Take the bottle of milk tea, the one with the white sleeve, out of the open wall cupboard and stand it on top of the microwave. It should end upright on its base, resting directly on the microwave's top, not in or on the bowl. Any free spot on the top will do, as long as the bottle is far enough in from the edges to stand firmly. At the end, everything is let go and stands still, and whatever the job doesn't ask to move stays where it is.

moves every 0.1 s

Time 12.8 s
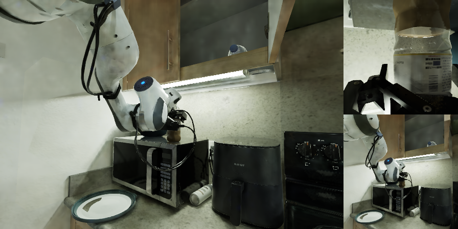C496 R505496453533534588406499535088e449442305

R485485457493500502500
R479478441491500503500
R474472429489499503500
R473471427489499503500
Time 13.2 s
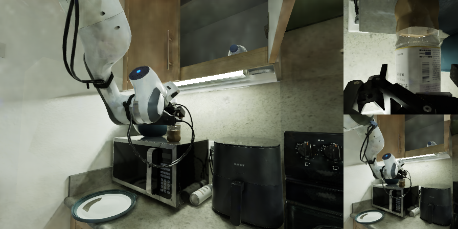C496 R501493443532540586406499535088e446437295

R473474430490499503500
R479480440492500502500
R483486452494500502500
R488492466495500501500
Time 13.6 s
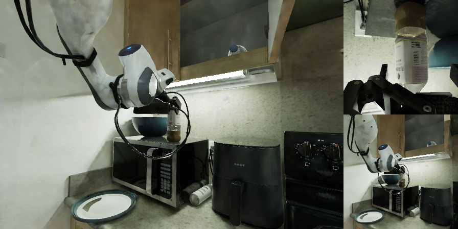C496 R496488430531547583406499535088e441431280

R492495477497500500500
R495495484
R497495488
R497493489
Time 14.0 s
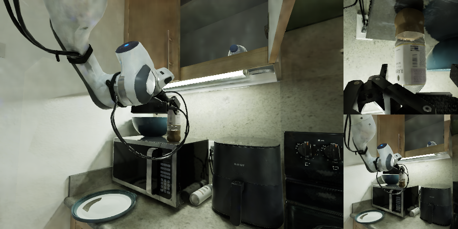C496 R495488428531548582406499535088e439431277

R497492490
R498492490
R498494492
R499497495
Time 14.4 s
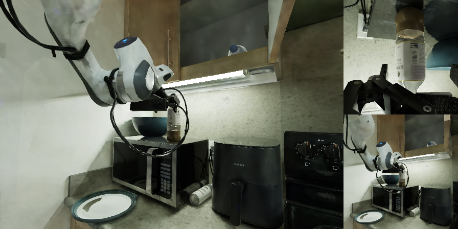C496 R495486425531548582406500535088e439430275

R499500498
hold
R500502502
R501501503
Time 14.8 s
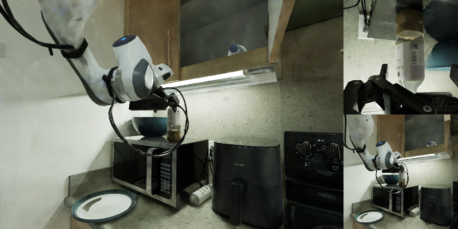C496 R494486424531548582406500535088e438430274

R501500503
R501500503
R501500503
R501500503
R501500503
R501500503
R501500503
R501500503
R501499503
R501498502
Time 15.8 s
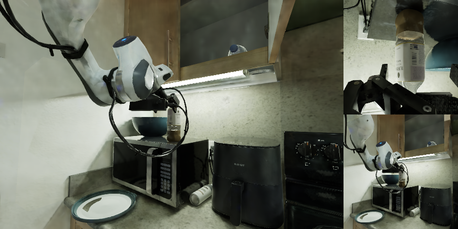C496 R494487425531549582406500535088e438430274

R501498502
hold
hold
hold
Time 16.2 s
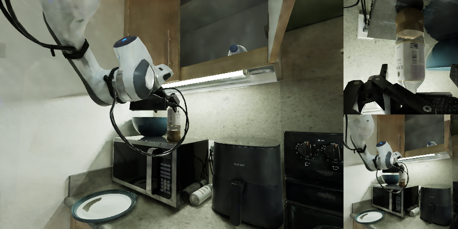C496 R494486425531548582406500535088e438430274

hold
hold
hold
hold
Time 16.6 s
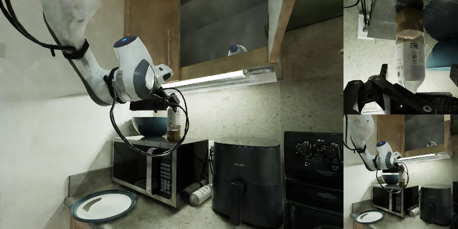C496 R494486425531548582406500535088e438430274

hold
hold
hold
hold
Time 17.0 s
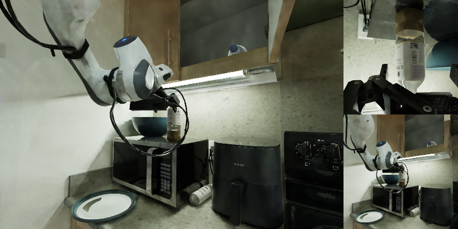C496 R494486425531548582406500535088e438430274

hold
hold
hold
hold
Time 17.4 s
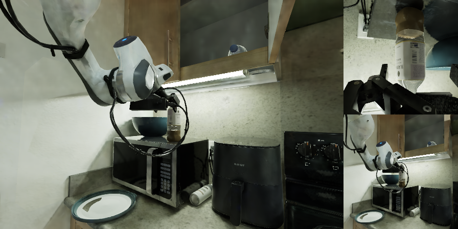C496 R495486425531548582406500535088e438430274

done
